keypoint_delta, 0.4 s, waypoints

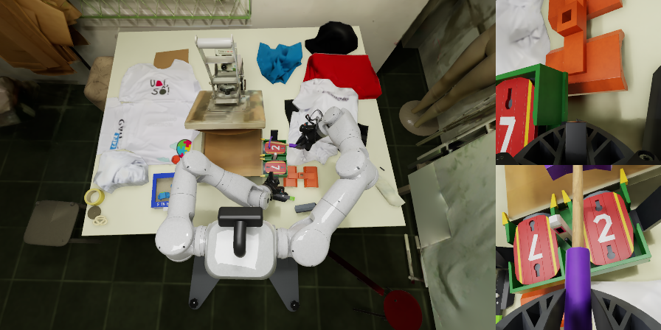R 238 1137 479, -54 83 -11, 21 26 94, 19. L 137 1250 328, 44 74 51, 0 57 -82, 10. Camera 1343, -1 95 32, 100 1 0

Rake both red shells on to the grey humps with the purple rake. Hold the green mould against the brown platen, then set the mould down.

R585539461487498549485488512 L499502500498496506498507490
